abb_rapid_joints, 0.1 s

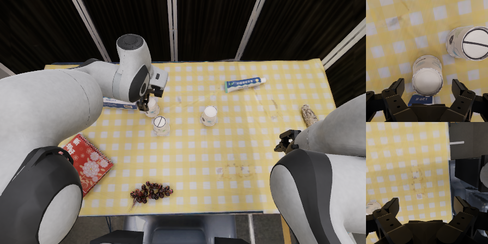R joints -1 -40 -1 -153 0 112 44, 325 -257 309, -4 1 -100, -100 0 4, 85. L joints -4 27 -5 -114 3 140 42, 604 158 100, -1 0 -100, -99 14 1, 75. Camera 220 -5 853, 37 2 -93, 7 -100 0
T_ROB_R: MoveAbsJ [-0.8,-39.6,-0.9,-153.4,-0.1,111.6,44.0], vmax, fine, tool0;
T_ROB_R: g_MoveTo 84.9;
T_ROB_L: MoveAbsJ [-4.1,26.5,-4.9,-113.5,3.2,139.5,42.4], vmax, fine, tool0;
T_ROB_L: g_MoveTo 74.9;

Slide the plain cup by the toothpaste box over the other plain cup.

T_ROB_L: MoveAbsJ [-4.2,27.4,-4.8,-113.3,3.3,140.3,42.2], vmax, fine, tool0;
T_ROB_L: g_MoveTo 55.9;
